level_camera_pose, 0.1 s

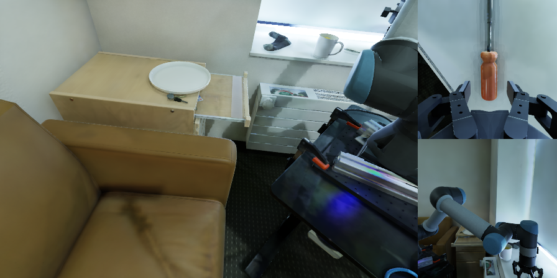R 899 371 1052, 0 100 0, 59 0 80, 52. Camera 469, 4 72 69, 100 -6 0
R725593513500600500559500580052

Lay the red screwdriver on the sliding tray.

R723595514500600500559500581052
